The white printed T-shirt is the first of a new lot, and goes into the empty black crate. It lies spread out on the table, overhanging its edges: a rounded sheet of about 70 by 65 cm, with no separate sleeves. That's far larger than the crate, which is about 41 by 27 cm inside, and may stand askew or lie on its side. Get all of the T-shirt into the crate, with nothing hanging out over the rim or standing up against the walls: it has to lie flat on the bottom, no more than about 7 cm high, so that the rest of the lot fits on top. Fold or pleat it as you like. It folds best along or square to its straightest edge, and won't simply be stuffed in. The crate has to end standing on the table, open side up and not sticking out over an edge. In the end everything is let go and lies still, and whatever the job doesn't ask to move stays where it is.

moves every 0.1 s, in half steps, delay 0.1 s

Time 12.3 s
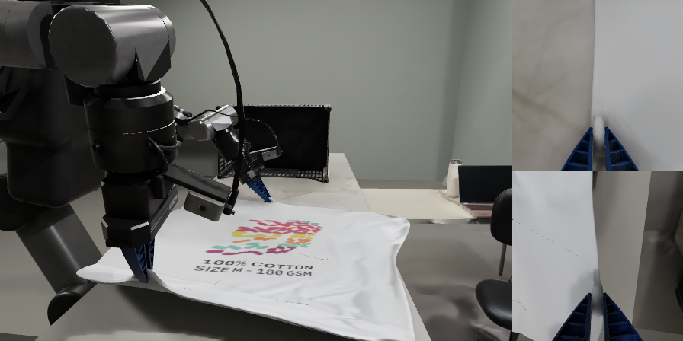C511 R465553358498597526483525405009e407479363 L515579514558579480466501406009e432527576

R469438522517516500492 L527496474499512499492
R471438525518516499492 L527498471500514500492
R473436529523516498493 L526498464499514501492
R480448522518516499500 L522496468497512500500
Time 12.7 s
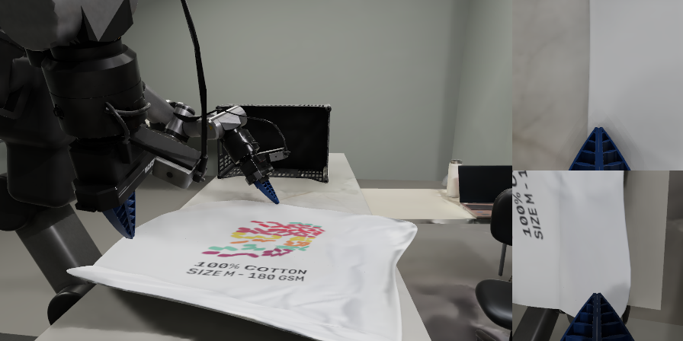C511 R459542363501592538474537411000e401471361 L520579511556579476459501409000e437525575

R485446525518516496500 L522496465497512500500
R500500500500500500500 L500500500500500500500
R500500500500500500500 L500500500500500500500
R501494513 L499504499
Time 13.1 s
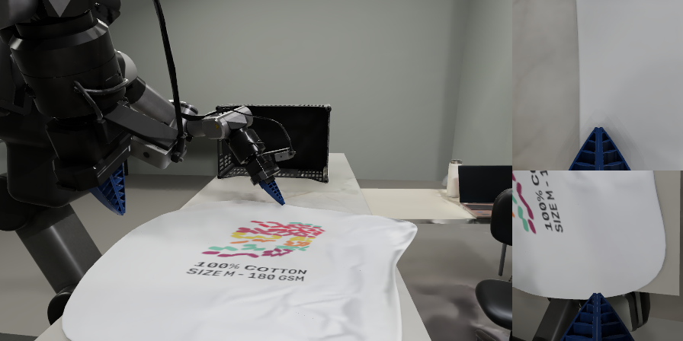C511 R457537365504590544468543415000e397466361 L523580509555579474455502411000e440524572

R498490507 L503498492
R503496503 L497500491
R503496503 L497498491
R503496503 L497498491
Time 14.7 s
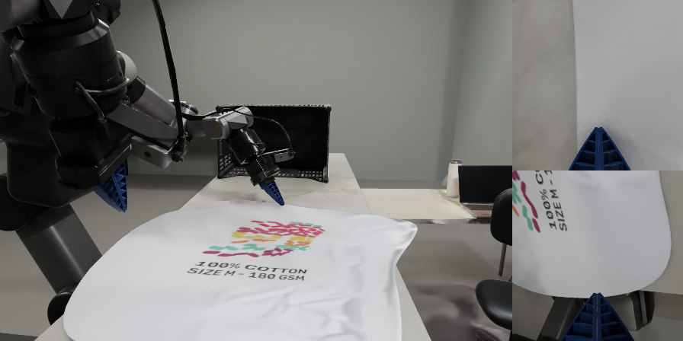C511 R457536366505589546468545417000e396466361 L523579508555579473454501411000e440524572

R492528491489502503515 L500496500500498500515
R483556483477504502515 L500490500497496500515
R479552487482502504512 L503490500499496499512
R475554488480502505517 L503490503500496500516
R475564483476504504516 L500490503500496500515
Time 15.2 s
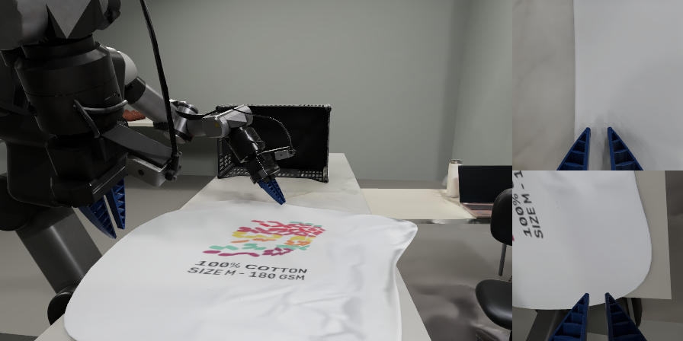C511 R455545363505594534465533412017e393466360 L523578508555579473456500410018e440524572

R475554488482502504509 L501490501497498500508
R476554487482504507512 L500492508500498500514
R478556486480504505511 L500492514500498500513
R476554490482502504507 L498494513500500500508
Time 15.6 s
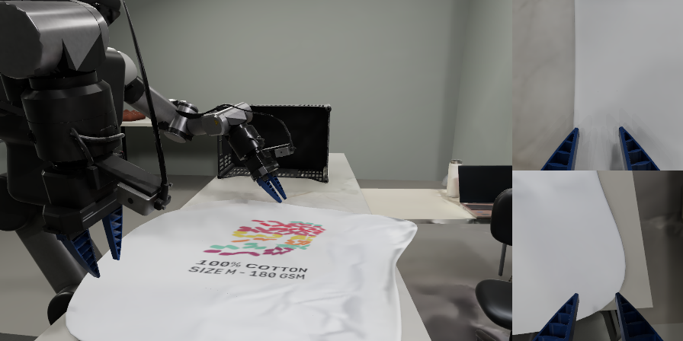C511 R451557360504599517462517409039e390466360 L523576508555579473458499409042e440523573

R483532494489502503500 L498498510
R487526496491502503511 L500498508500500500513
R487528490490502504510 L500496508500500500513
R485530493490500504506 L501496507500500500507
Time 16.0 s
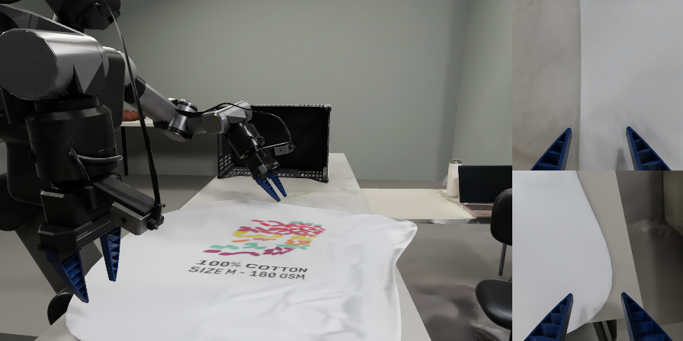C511 R449563358503600508459509409049e389467359 L523575510555579473458499409054e439523574

R489526497491500503500 L500498506
R490520498494500503500 L500498506
R492516497 L500498506
R492516497497500503500 L500500506
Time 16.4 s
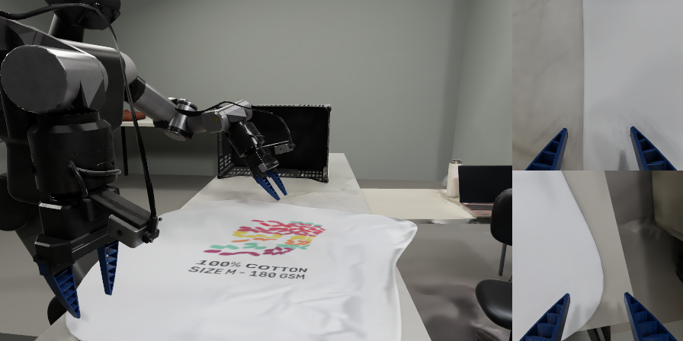C511 R448566357502600504459505409049e389467359 L523574511555579473458499409055e439522575

R492516497494500503500 L500500506
R493516498494500503500 L500500506
R493514498 L499498504
R493510498
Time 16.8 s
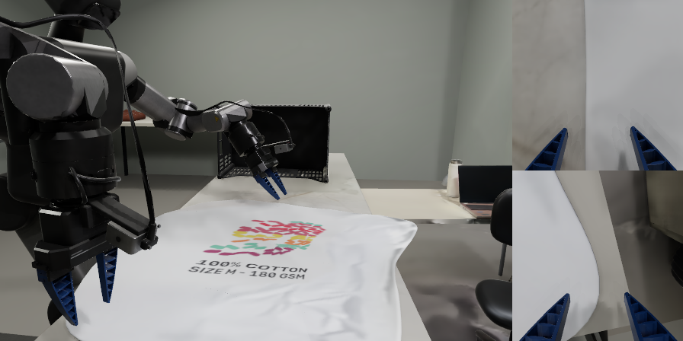C511 R447569357502600501459502409049e390468359 L522574511555579473458499409055e439522575

R494506500
R497504500
R497504500
R497504500
R497504500
hold
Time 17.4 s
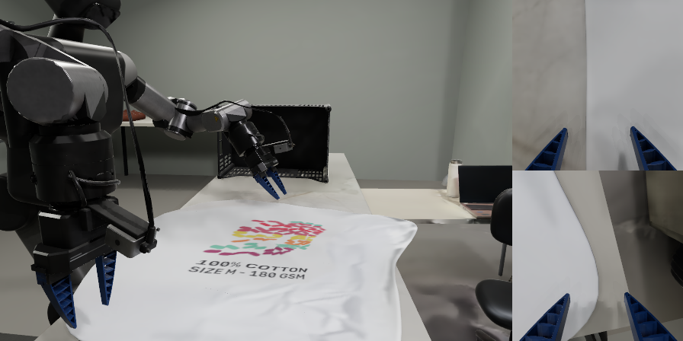C511 R447569357501600501459501409049e390468359 L522574511555579473458499409055e439522576

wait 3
R497516500497502500500 L503506506501500499500
R494530500 L505510511
R490530504499500504500 L505512514501498499500
R493524504500500503496 L503512509
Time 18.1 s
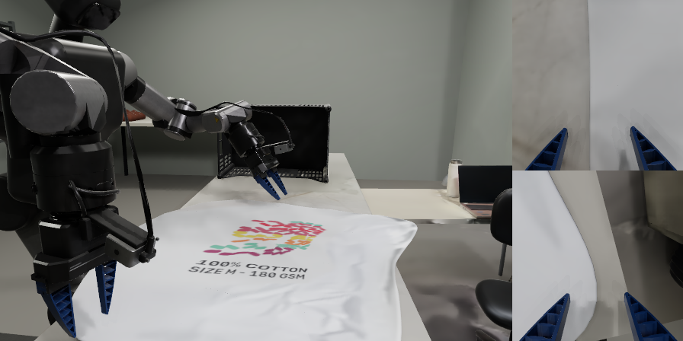C511 R446574357500600499458500409049e391469359 L523575513556579474458500409055e438522576

R499520504 L501512504
R496518501 L500512503
R499514501e499516496 L499512501
R500508500e497514497 L500508500
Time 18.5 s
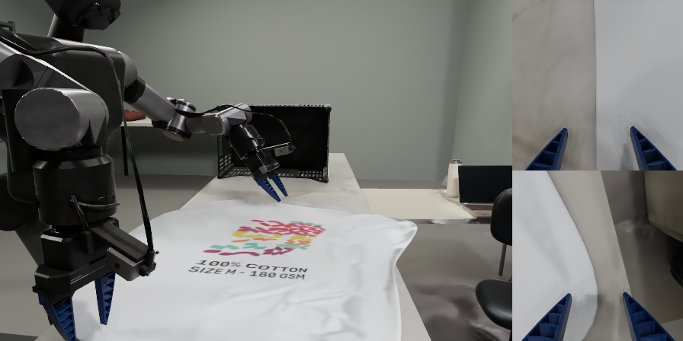C511 R446577357500600499458499409046e393470359 L523577514556578474458500409055e438523576

R499508501 L500510500
R497510500 L500512500
R501512501 L499514499
R501510501 L499514499
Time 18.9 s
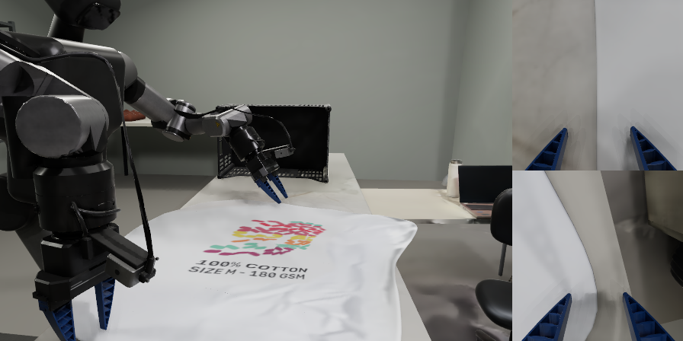C511 R446579357500600500458500409046e393472359 L524578514556578474458500409055e437523576

R500506500 L499508499
L499506501
L500502500
hold
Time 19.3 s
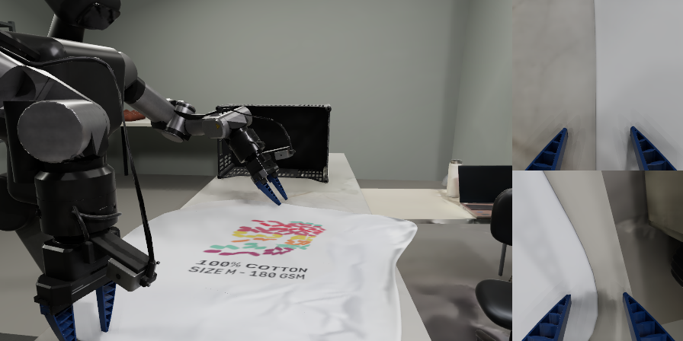C511 R446580357500600500458500409046e393472359 L524579514556579474458500409055e437524576

hold
R499500501500500500460 L500502500500500500460
R499500501500500500460 L499502499500500500460
R500500500500500500468 L499502499500500500460
R499500499499500501487 L500502500500500500479
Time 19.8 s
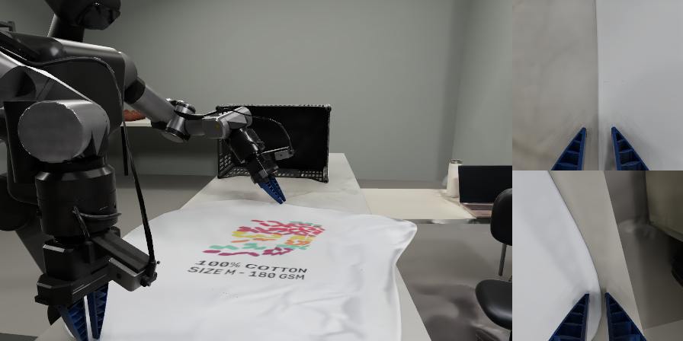C511 R446580358501600500458500409010e393472359 L523579513556578473458499409010e437524575

R497498494499500501492 L503500509503498500492
R499498496499500501492 L503500509503498500492
R499498496500500500492 L503500509503498500492
R497500494 L503500506
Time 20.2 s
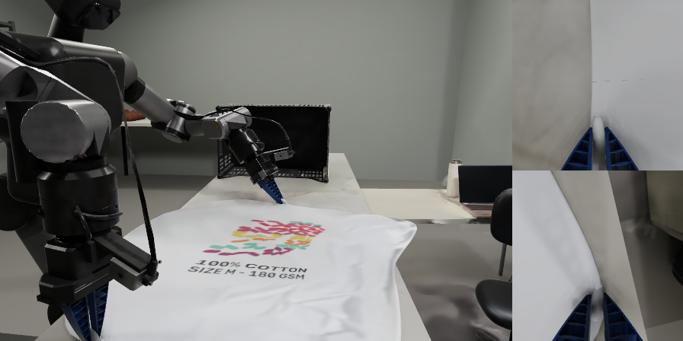C511 R446580358500600500458500409010e393472359 L523580513556579474458499409009e437524575

R497500494 L503500506
R497500494 L503500506
R497500494 L503500506
R497500494 L503500506
R497500494 L503500506
R497500494 L503500506
R497500494 L503500506
R497500494 L501500504
R497500494 L503500506
R497500494 L503500506
R497500494 L503500506
R497500494 L503500506
R493470496503502497492 L504498499500502500492
R490440496507504496492 L506498492
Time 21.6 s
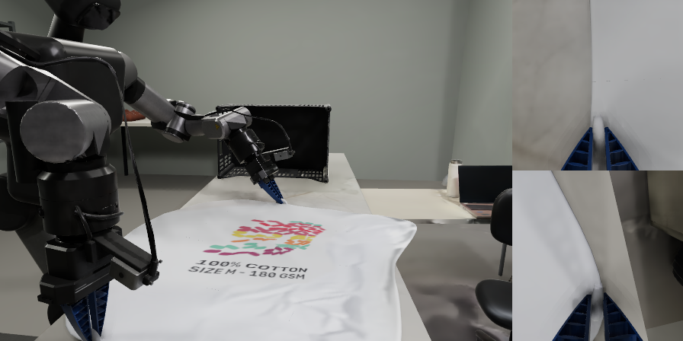C511 R445578358501600502458502409010e392471359 L523580513556579474458500409009e438524575

R493440493507502496492 L506498492
R494440497510502493492 L506498486501502499492
R494432503514504492492 L506498480501504499492
R496436501511504492492 L506498477
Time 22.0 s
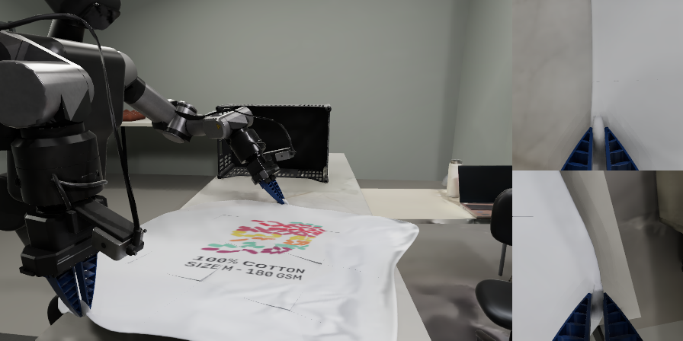C511 R443566358504599510456510411010e384467359 L524579510556579473456500410009e439524573

R499436504514504489492 L506500472500504500492
R496428507519506488492 L506500466500506500492
R496424504519506488492 L505498459499508501492
R498424507520506486492 L505498456499508501492
